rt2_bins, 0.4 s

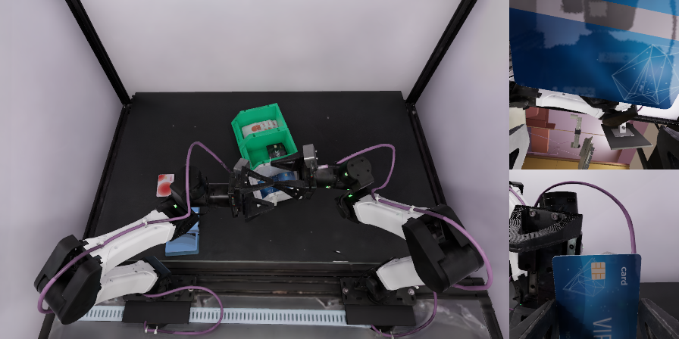R 223 -18 292, -2 99 14, 100 2 -1, 53. L 165 0 292, 0 -100 4, 18 4 98, 86. Camera -170 11 970, 51 3 -86, 2 -100 -2

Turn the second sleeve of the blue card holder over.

0 128 128 128 128 129 128 104 137 128 129 127 126 136 1
